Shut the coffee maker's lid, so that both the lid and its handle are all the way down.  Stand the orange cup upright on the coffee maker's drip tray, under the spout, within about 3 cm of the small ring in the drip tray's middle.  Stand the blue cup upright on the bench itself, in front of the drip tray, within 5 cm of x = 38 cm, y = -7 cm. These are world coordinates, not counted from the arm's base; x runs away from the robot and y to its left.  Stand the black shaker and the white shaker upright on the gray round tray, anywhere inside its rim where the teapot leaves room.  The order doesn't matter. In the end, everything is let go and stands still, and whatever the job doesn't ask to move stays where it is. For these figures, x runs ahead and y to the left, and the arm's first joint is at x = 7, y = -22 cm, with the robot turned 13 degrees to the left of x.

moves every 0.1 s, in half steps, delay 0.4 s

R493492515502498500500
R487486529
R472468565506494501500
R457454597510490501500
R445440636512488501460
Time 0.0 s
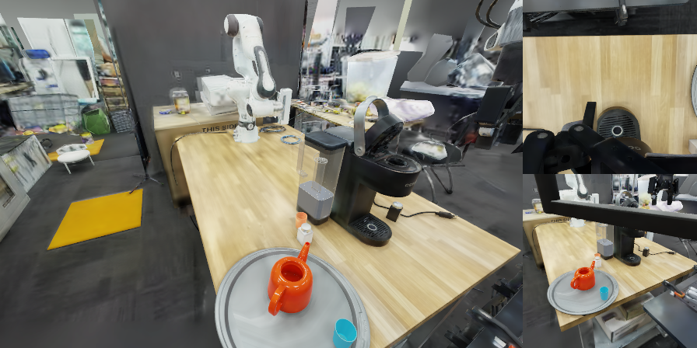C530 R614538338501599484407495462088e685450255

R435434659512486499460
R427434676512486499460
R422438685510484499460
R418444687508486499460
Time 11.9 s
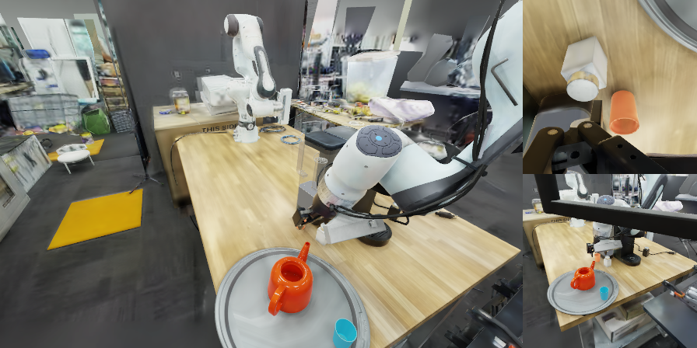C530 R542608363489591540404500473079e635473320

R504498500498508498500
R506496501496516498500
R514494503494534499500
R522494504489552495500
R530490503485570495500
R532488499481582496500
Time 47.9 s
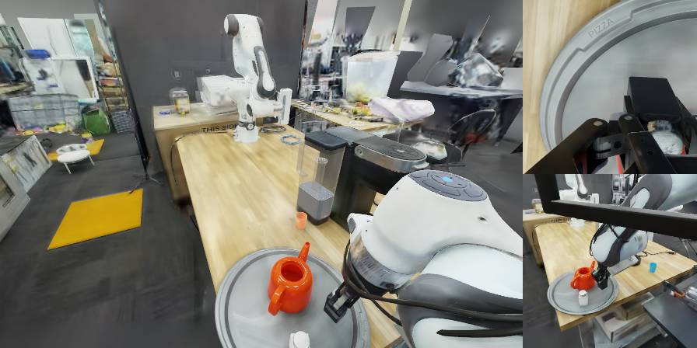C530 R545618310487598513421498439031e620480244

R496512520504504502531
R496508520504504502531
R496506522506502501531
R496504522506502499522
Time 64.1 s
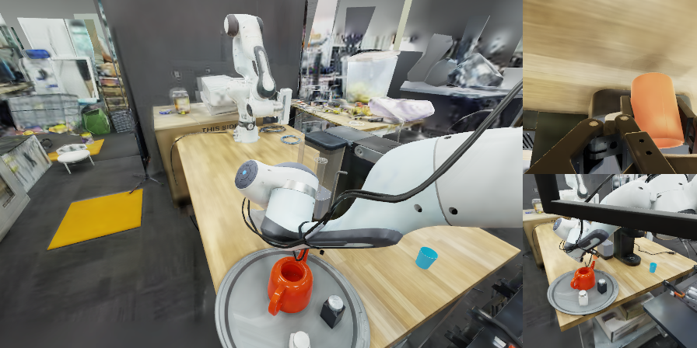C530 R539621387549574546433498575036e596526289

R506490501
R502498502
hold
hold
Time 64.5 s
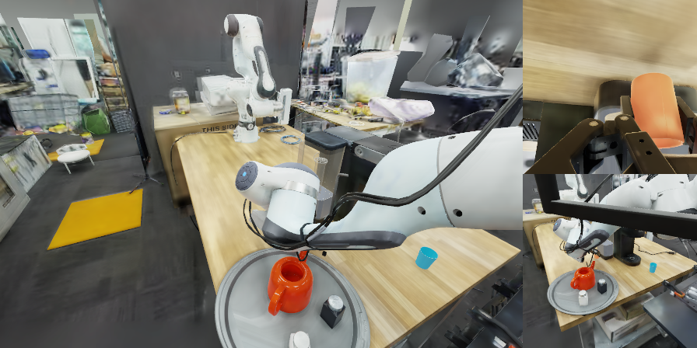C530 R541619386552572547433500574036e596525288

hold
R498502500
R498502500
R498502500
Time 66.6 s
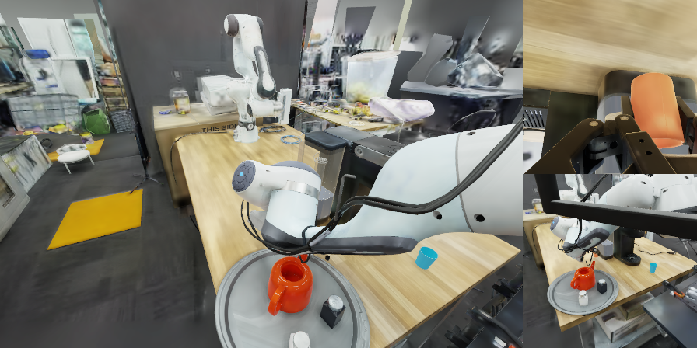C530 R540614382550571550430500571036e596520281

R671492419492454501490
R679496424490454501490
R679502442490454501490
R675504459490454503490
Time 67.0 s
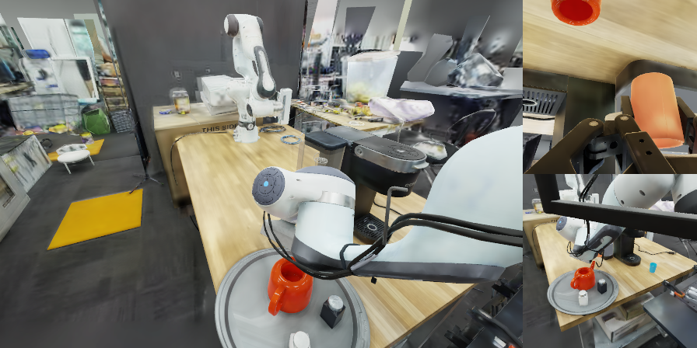C530 R547609373542570558419499559036e599507264

R665508478490458503490
R654510491490460503490
R628516510490466503490
R607520524492472503490
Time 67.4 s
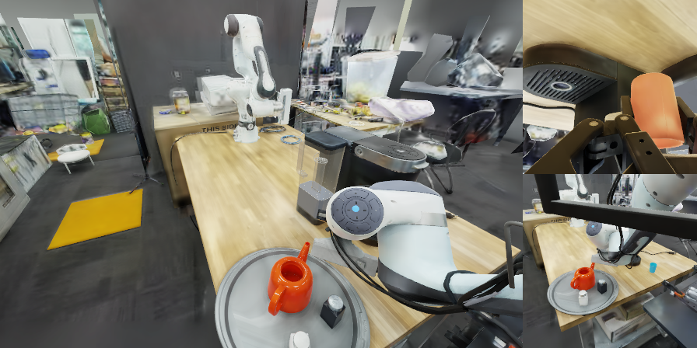C530 R569609366528569567408500539036e608495249

R572524537492482505490
R545528550494488505490
R523530546496492504490
R510532541498494502490
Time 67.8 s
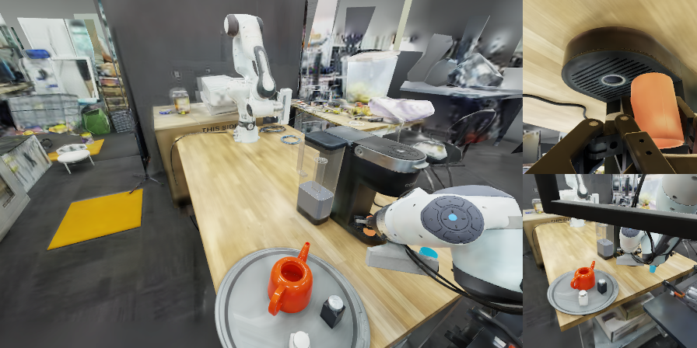C530 R590611366516570570402502521036e611491246

R501528526
R495524515
R495520507
R496518502
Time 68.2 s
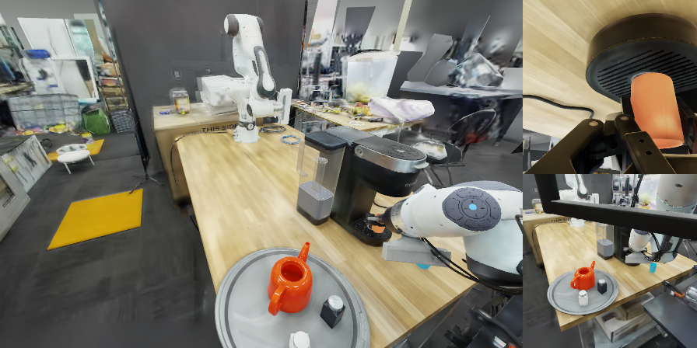C530 R598614372512572568401501516036e607492253

R498514504500496504531
R499510506501498506531
R499508506501498506531
R499506506501500506522
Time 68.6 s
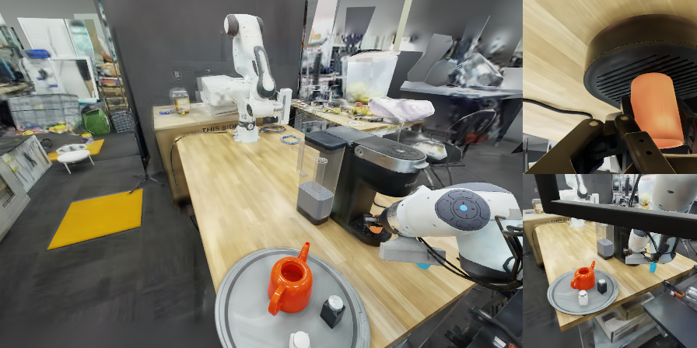C530 R598617374512572568401502515036e605494256

R498506504501500506513
R498506504
R500506504
R502504502
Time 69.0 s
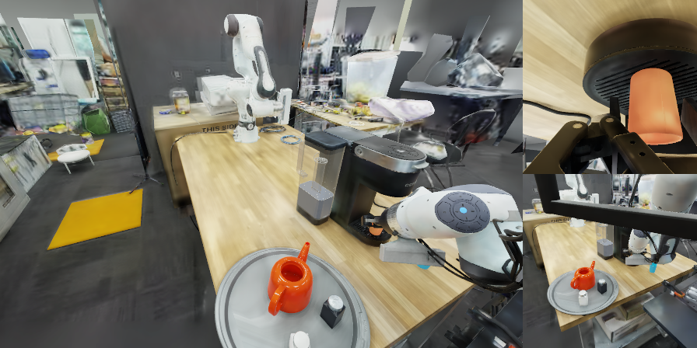C530 R598618374512572568401502514064e605495256

hold
hold
hold
hold
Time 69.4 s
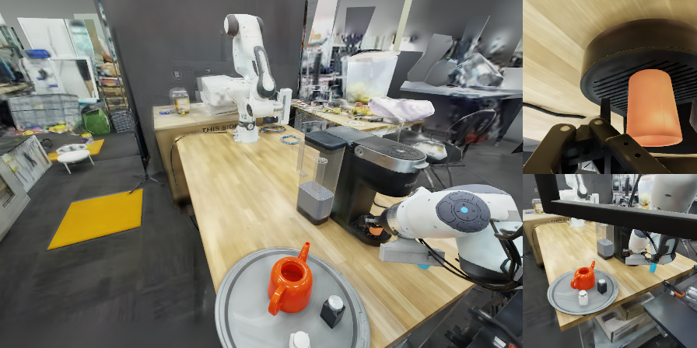C530 R597618375510573568401501513067e604496257

hold
hold
hold
hold
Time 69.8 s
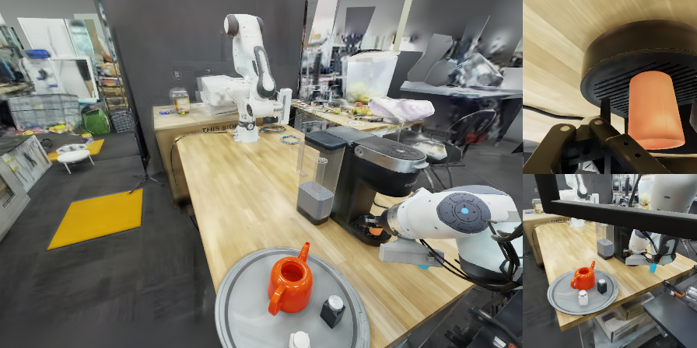C530 R598619375510572568401500514067e604497257

hold
R499486488502500500521
R498474476502500500521
R496444456502500500518
R498418438500502498508
R501398428
R506392419494506499500
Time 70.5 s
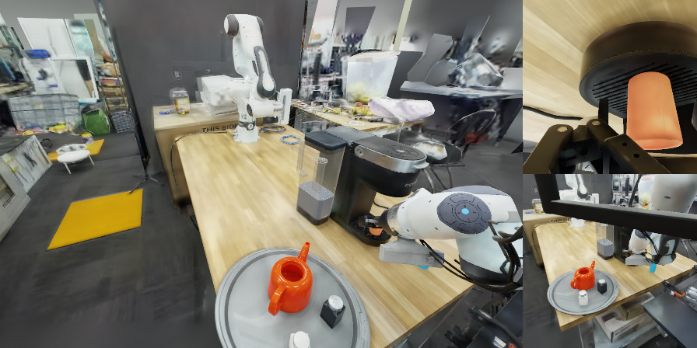C530 R597619374509572568401500514075e605496255

R513412428490506499500
R520438440488504497500
R526470459487504495500
R526490477487502493500
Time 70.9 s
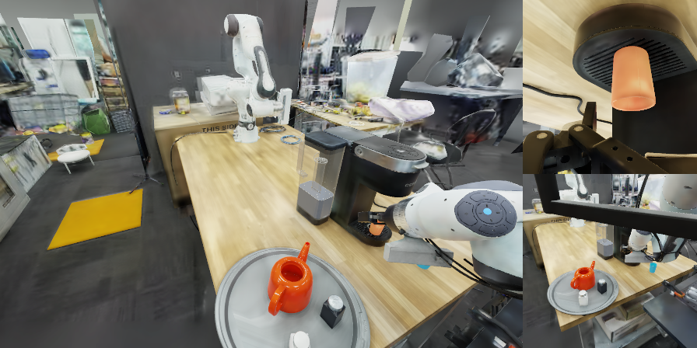C530 R593607369507569572401499512088e611491246

R525500488489502493500
R522502494491502493500
R518502494491502493500
R516502494491502493500
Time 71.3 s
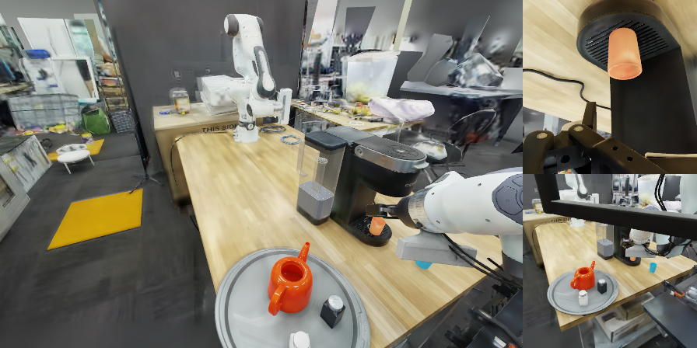C530 R593597361507569572401496513088e622482238

R511502493491500495500
R507502493494500497500
R506502495
hold
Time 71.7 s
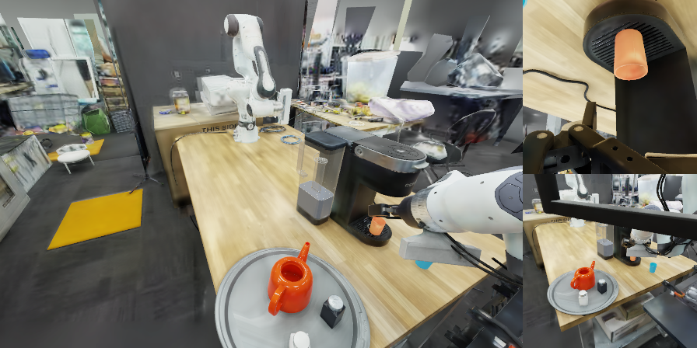C530 R594597361508570571401498513088e623480238

hold
hold
hold
hold
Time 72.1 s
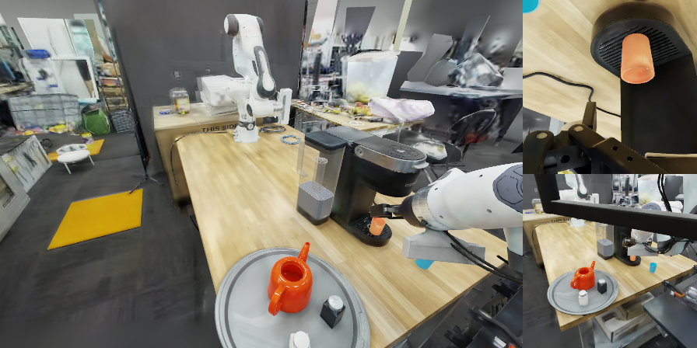C530 R595597360510572568401500514088e624478240

hold
hold
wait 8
R496500498
R494500499
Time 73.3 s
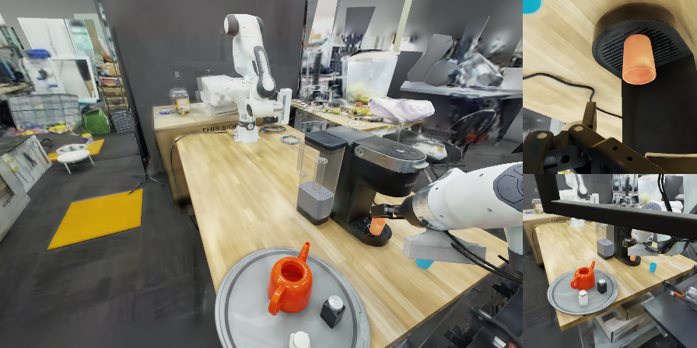C530 R596597360510572568401501514088e624477240

R494500499
R496500498
R496502498
hold
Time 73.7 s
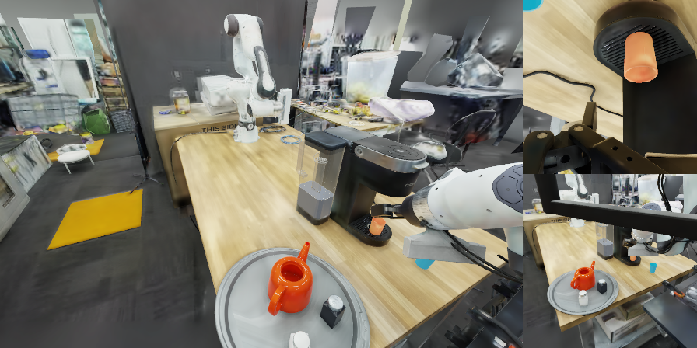C530 R596597361510572569401501514088e624478240

hold
hold
hold
hold
hold
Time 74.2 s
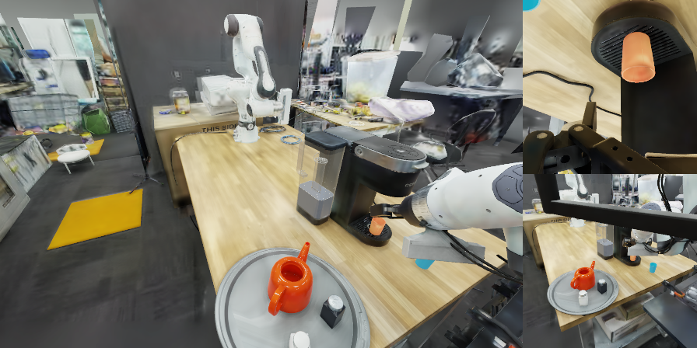C530 R595597360510572569401501513088e624478240

hold
hold
hold
hold
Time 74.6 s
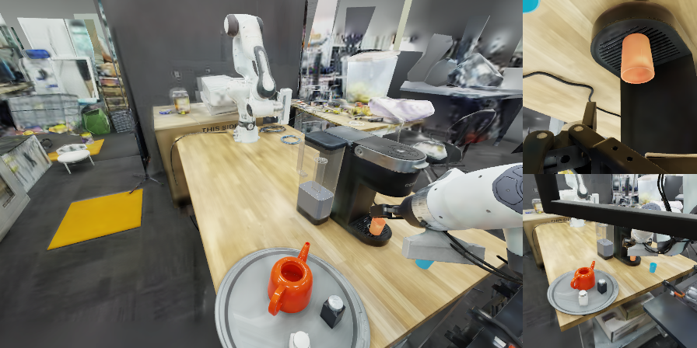C530 R595597360510572569401500513088e624478240

done
